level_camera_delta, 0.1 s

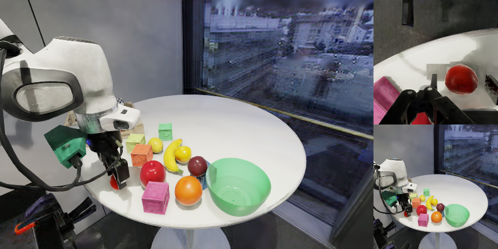R -195 362 350, 0 100 -1, -70 1 71, 65. Camera 400, 0 48 88, 100 1 0

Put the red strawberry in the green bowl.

R501511503500501501499
